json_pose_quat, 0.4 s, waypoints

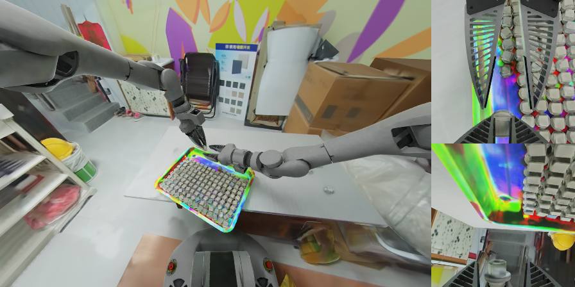R 549 57 157, 61 70 -39, -79 58 -19, 47. L 572 86 180, -4 -35 -94, -81 57 -18, 15. Base. Camera 51 25 646, 75 -1 -66, -1 -100 0
{"right": {"position": [0.549, 0.057, 0.157], "rotation": [0.526, -0.422, 0.717, 0.175], "gripper": 0.047}, "left": {"position": [0.572, 0.086, 0.180], "rotation": [0.097, 0.442, -0.879, 0.149], "gripper": 0.015}, "base": [0.000, 0.000, 0.000]}

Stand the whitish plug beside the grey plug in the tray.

{"right": {"position": [0.527, 0.019, 0.161], "rotation": [0.475, -0.488, 0.713, 0.166], "gripper": 0.048}, "left": {"position": [0.572, 0.080, 0.177], "rotation": [0.085, 0.447, -0.880, 0.137], "gripper": 0.009}}
